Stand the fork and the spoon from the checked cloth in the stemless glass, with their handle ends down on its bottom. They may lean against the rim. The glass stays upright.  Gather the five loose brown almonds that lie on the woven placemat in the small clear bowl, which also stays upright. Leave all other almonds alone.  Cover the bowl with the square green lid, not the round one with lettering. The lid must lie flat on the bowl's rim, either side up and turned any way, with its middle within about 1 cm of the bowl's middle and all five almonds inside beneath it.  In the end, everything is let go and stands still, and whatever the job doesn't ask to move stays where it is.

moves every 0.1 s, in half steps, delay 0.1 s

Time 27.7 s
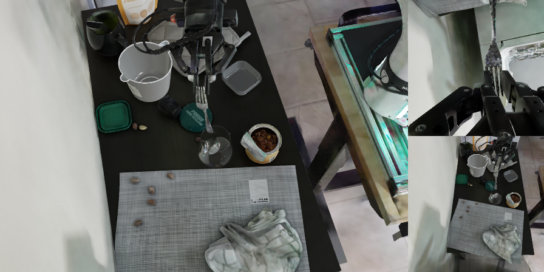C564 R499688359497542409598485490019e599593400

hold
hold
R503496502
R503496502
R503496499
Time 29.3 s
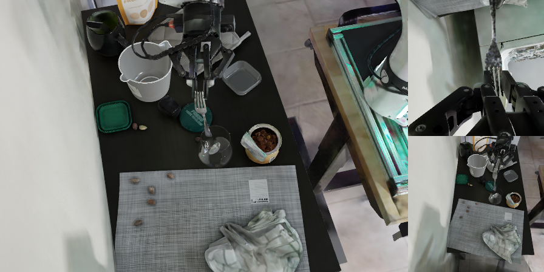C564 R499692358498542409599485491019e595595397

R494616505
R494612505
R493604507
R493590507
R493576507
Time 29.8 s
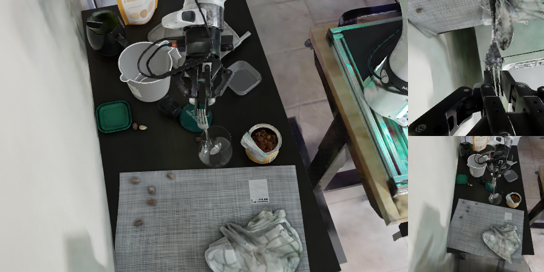C564 R500710358499542409598484492019e585600391

R495560507
R495548507
R495534507
R495526507
R494518505
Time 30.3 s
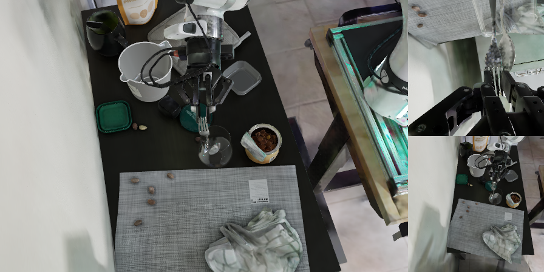C564 R500718358500543410598484492019e579604388

R494514505
R495512504
R495514504
R495514504
R495512504
R495510504
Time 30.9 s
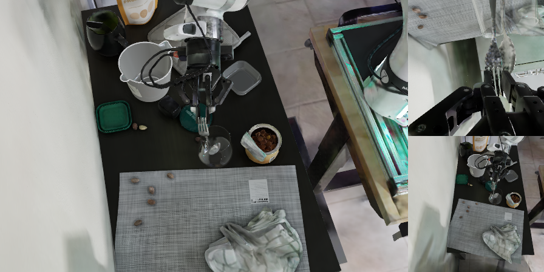C564 R500719359500542409598484492019e578604388

R497506501
hold
hold
hold
hold
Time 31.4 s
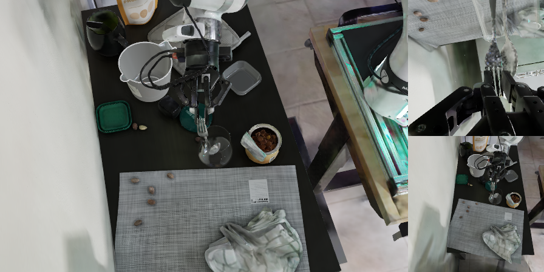C564 R499721359500542409598483492019e576606388

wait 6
R502498501500500500515
R502498501500500500515
R502498501500500500515
R502498501500500500507
hold
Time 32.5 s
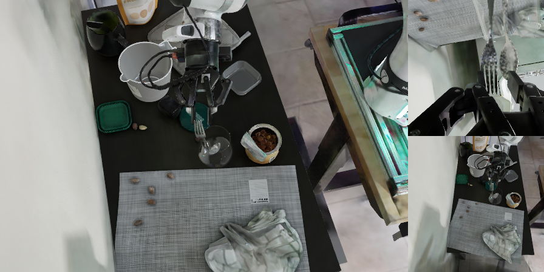C564 R499721359500542409598484493034e576606388

hold
R502494504
R502490508
R502480518
R502470526
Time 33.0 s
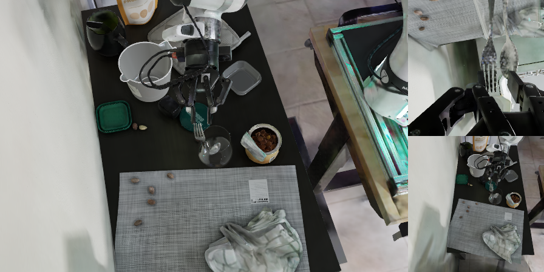C564 R499720359500542409598484492034e577605388

R499458526502502497500
R497450522506502495500
R486450500512506489500
R473452479519508487500
R454466446530514484500
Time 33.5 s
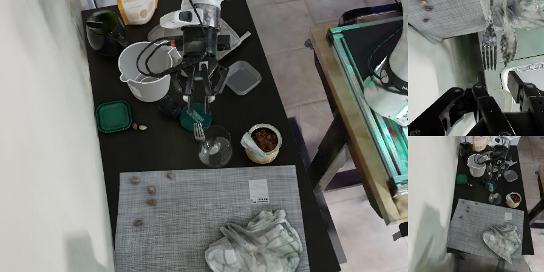C564 R497712362498543410598483490034e581602390

R441478417538516480500
R431488396544520479500
R425496387545522478500
R420510388546528479500
R415520395547530481500
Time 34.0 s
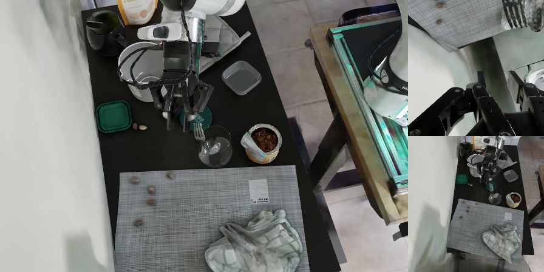C564 R486707346494560420594475475034e588599386

R413546401550536481500
R411570404551538482500
R410608408555544484500
R411636411558548487500
R417664423558550489495
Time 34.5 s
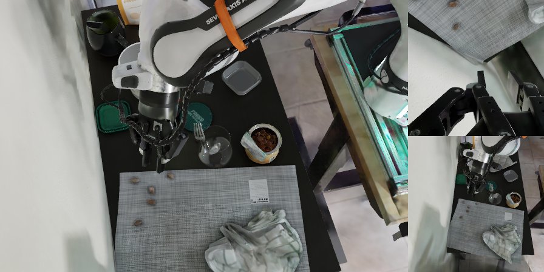C564 R474713327487580441582475448034e586604373

R421680431558552494495
R428682445552548499494
R433676456547544503500
R442654467538534505500
R448632476531528507500
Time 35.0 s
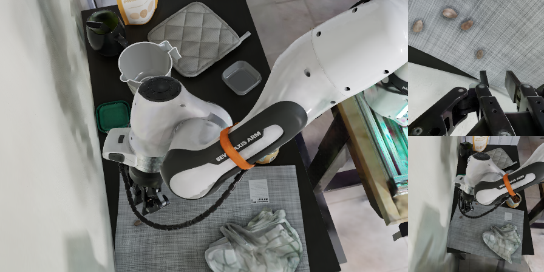C564 R466741315480594472561489421028e580622351

R456600486521518508500
R463576494517512507500
R472552498513508506500
R477536498508504506500
R481526499507502507500
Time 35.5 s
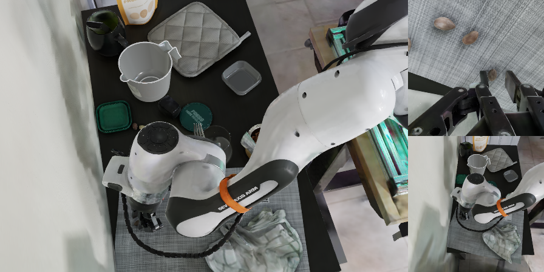C564 R462757313477596484553498415028e576637342

R484520499505502506500
R488518499505502503500
R491516499505502503500
R493516500505502503500
R494516501505500503500
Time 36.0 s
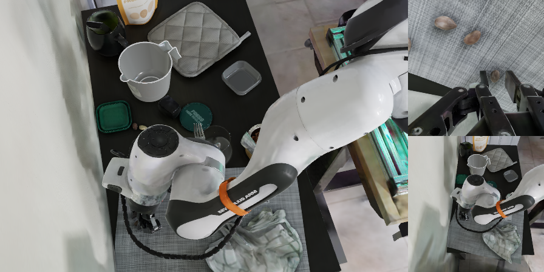C564 R461758313477596484552499415028e576638342

R494516501505500503500
R494516501505500503500
R494516501505500503500
R494516501505500503500
R494514501
R497512498
R497506493
R499502494
R501502496
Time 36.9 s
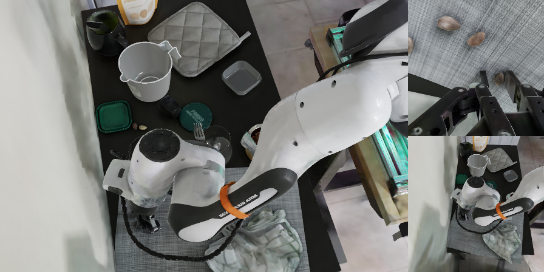C564 R460760313475596486552502415028e576640341

hold
hold
hold
R503502499500500500472
R503504499500500500472
R502504501500500500475
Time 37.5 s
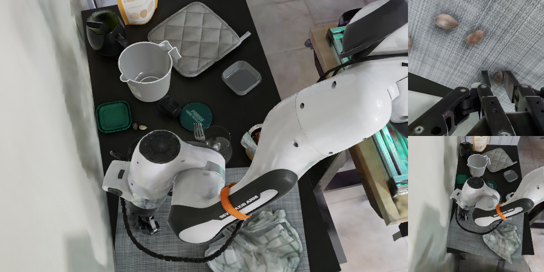C564 R460760313475596486552502415019e576640341

R502504504500500500485
R503498507500500500489
R503490507500500500489
R504468508501500498489
R506446509
R508404513
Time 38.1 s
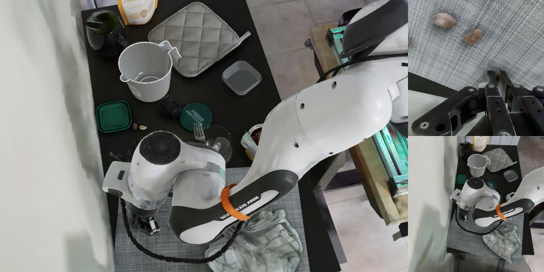C564 R460760312475596486552502415011e576640341

R514366515499502494490
R532332524500502490490
R548314536499500487490
R569316558499500484490
R586328577498500482490
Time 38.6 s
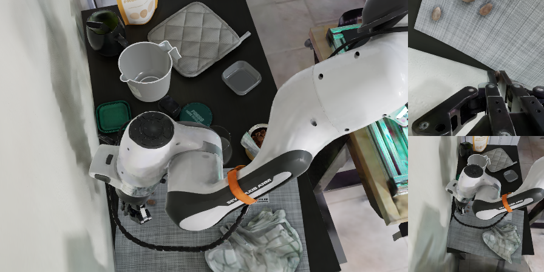C564 R458737315473596490552506415011e581629345

R608358604499502480490
R622386622499502480490
R638420637496500481490
R648448644495500479490
R657470648492500480490
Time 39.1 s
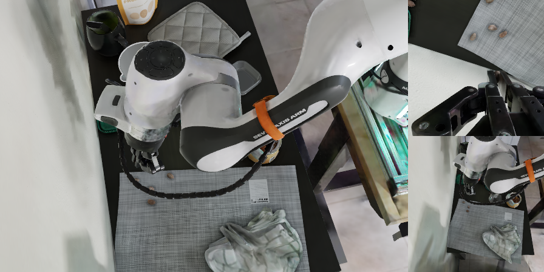C564 R468714336478597496551508415011e592609358

R659484647491498482490
R655494637490498483490
R627504583483496486490
R624510567479496485490
R598512534478496487490
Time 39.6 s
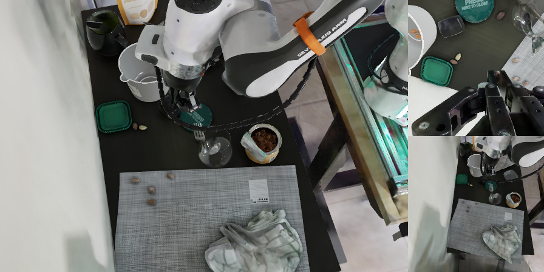C564 R485709365483598504550512414011e602594381

R601508561479498488490
R611506589482498487490
R624510620485498487490
R631510630485498487490
R629528623485500487490
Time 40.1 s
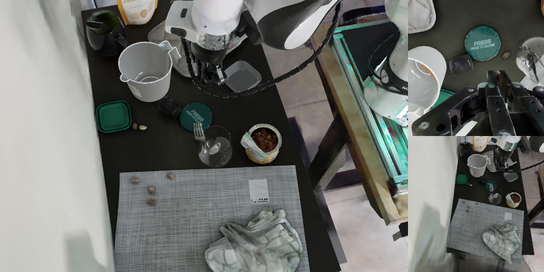C564 R500712382488599503551509415011e607592412

R625546614488498486490
R613580593492496487490
R599606578495494487490
R576632555496494488490
R558648543498494489490
